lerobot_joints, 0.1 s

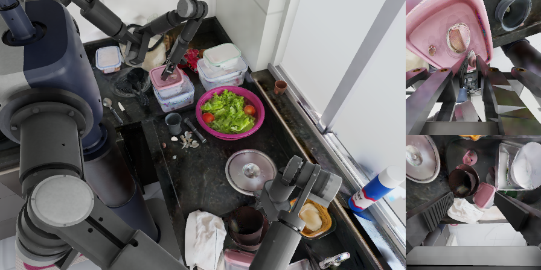R joints -33 42 41 -97 70 107 39, 453 -416 218, 0 0 -100, -2 -100 0, 73. L joints -124 -88 127 -102 -58 146 -52, 332 299 224, -48 10 -87, -32 -95 7, 15. Camera 185 -616 1068, 19 54 -82, 94 -33 0
{"right_j1.pos": -33.4, "right_j2.pos": 41.9, "right_j3.pos": 41.2, "right_j4.pos": -97.4, "right_j5.pos": 69.6, "right_j6.pos": 106.7, "right_j7.pos": 39.4, "right_grip.pos": 97, "left_j1.pos": -123.6, "left_j2.pos": -88.3, "left_j3.pos": 127.5, "left_j4.pos": -102.4, "left_j5.pos": -57.5, "left_j6.pos": 146.2, "left_j7.pos": -51.8, "left_grip.pos": 20}

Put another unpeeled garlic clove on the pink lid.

{"right_j1.pos": -33.3, "right_j2.pos": 42.3, "right_j3.pos": 41.0, "right_j4.pos": -97.4, "right_j5.pos": 69.4, "right_j6.pos": 107.0, "right_j7.pos": 39.8, "right_grip.pos": 100, "left_j1.pos": -123.7, "left_j2.pos": -88.4, "left_j3.pos": 127.5, "left_j4.pos": -102.2, "left_j5.pos": -57.4, "left_j6.pos": 146.2, "left_j7.pos": -51.8, "left_grip.pos": 38}
